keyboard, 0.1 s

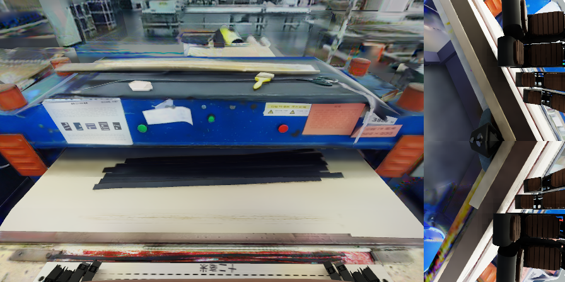R 353 669 198, 14 73 66, 0 67 -74, 39, tips -73 -69 112, -81 -127 117, -50 -118 108, -14 -82 62, 6 -92 53. L -344 666 200, -12 74 67, 1 -67 74, 39, tips -75 69 111, -76 125 112, -46 116 103, -12 84 64, 8 92 54. Base. Camera 678, 0 63 78, 100 0 0

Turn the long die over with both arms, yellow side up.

R> r1 x35 index 1 1 0 middle 0 1 -1 L> r1 x36
